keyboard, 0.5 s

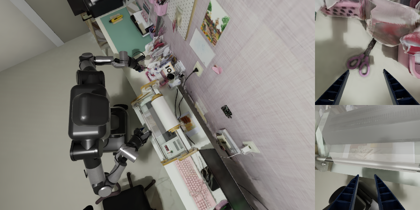R -101 1223 107, 31 76 57, 58 33 -74, 33. L -169 1363 710, 38 89 26, 57 0 -82, 71. Camera 1426, 0 97 24, 100 0 0

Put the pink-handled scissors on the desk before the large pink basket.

R> x1 L> d8 r10 w5 e4 x1
